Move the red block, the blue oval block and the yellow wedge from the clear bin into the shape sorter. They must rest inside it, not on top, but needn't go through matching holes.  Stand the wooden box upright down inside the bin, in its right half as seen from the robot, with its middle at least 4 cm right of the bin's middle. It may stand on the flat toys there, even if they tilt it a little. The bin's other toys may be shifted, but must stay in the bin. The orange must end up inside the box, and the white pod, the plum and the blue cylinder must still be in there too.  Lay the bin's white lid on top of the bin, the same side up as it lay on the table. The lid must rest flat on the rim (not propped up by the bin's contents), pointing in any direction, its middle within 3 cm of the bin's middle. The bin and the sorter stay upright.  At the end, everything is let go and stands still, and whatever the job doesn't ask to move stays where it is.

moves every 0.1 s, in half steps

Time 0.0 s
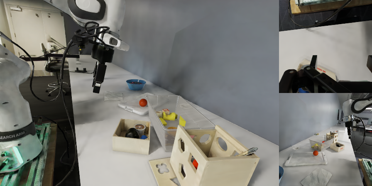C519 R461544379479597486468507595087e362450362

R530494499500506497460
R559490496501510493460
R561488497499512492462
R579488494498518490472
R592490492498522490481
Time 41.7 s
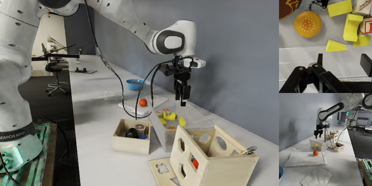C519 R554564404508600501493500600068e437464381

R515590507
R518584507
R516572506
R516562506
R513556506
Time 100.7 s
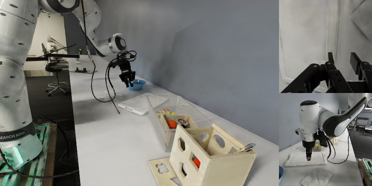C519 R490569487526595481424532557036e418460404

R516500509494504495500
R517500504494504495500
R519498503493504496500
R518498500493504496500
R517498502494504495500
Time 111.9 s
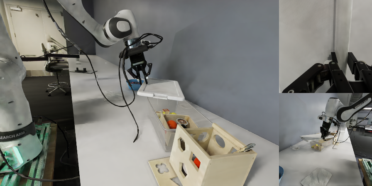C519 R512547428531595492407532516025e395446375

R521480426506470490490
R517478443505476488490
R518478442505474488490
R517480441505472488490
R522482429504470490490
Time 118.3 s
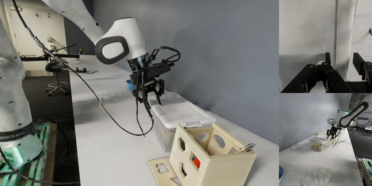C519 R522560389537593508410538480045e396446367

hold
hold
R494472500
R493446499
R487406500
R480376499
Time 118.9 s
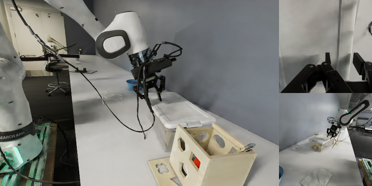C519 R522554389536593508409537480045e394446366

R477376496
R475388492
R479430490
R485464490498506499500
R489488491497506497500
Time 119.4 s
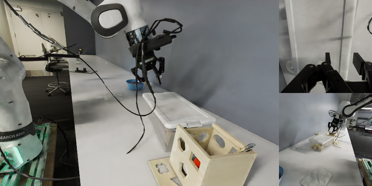C519 R519538390536593511410538479045e384446361

R494500489496506499500
R495500490496506499500
R495500490496506499500
R495500493
R494502495
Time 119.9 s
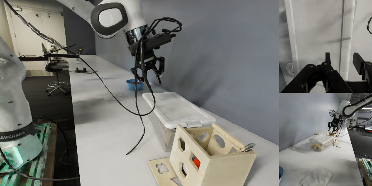C519 R519538389537593508409538480045e383446361

R494502498
R496502499
hold
hold
hold
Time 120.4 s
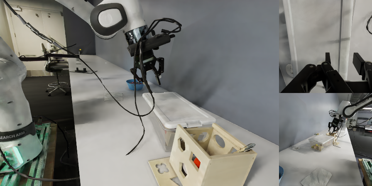C519 R519538389537593507409537481045e383446361

hold
hold
hold
hold
hold
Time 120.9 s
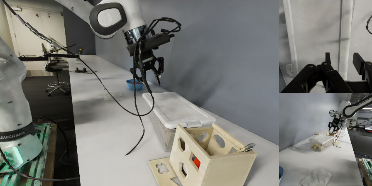C519 R519538389537593507409538481045e382446361

hold
hold
hold
hold
hold
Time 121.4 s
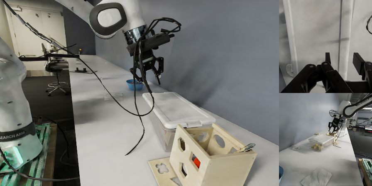C519 R519538389537593508409538481045e382446361

hold
hold
hold
hold
hold
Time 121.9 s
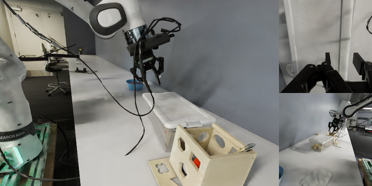C519 R519538389537593508409538481045e382446361

done
